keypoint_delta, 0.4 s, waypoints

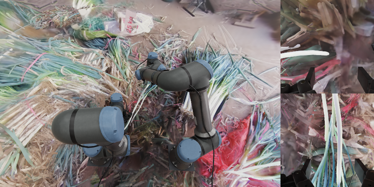R 56 1068 803, -10 98 -17, -87 0 50, 72. L -164 1078 420, -1 98 -22, -47 -20 -86, 69. Camera 1244, -1 83 55, 100 1 0

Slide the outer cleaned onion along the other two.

R486513504458500524544500475 L501519489531513558469486445
